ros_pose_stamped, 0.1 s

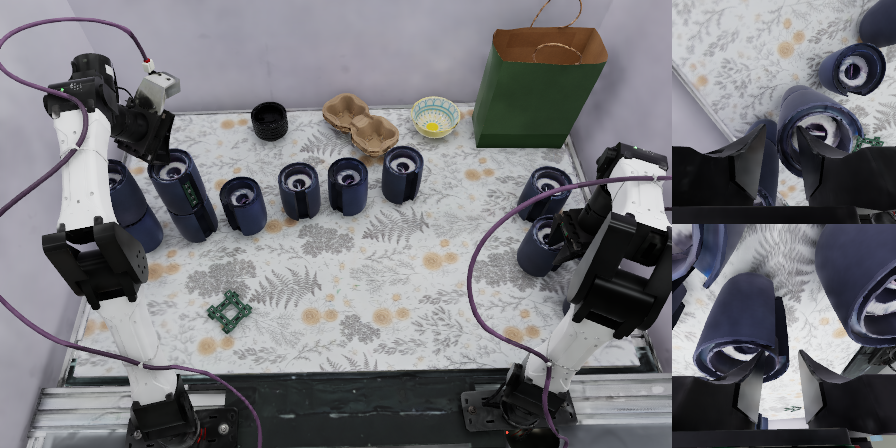R 266 -429 105, -6 -2 -100, -100 2 6, 35. L 476 338 226, 47 -31 -83, -57 -82 -2, 35. Camera -178 11 952, 54 -1 -84, -6 -100 -3
right_pose: {position: {x: 0.2662, y: -0.4287, z: 0.1054}, orientation: {x: 0.700, y: -0.713, z: -0.013, w: 0.028}}
right_gripper: {position: 0.0352}
left_pose: {position: {x: 0.4764, y: 0.3375, z: 0.2262}, orientation: {x: 0.911, y: -0.290, z: 0.284, w: 0.079}}
left_gripper: {position: 0.0347}

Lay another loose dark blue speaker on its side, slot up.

right_pose: {position: {x: 0.2669, y: -0.4282, z: 0.1055}, orientation: {x: 0.701, y: -0.712, z: -0.012, w: 0.028}}
right_gripper: {position: 0.0000}
left_pose: {position: {x: 0.4710, y: 0.3401, z: 0.2204}, orientation: {x: 0.917, y: -0.285, z: 0.267, w: 0.076}}
left_gripper: {position: 0.0352}
